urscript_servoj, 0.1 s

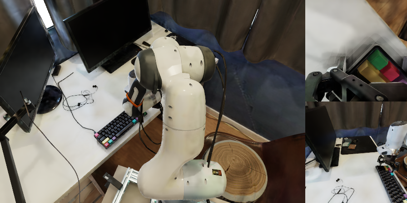R joints 22 30 13 -134 -28 163 -51, 307 -387 1, -1 -1 -100, -37 93 0, 88. Camera 0 207 1044, 22 -55 -81, -93 -36 -1
servoj([0.3842, 0.5272, 0.2183, -2.3360, -0.4876, 2.8403, -0.8913])
rq_move(0)

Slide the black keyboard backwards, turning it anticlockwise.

servoj([0.4105, 0.5153, 0.2393, -2.3461, -0.4862, 2.8303, -0.8849])
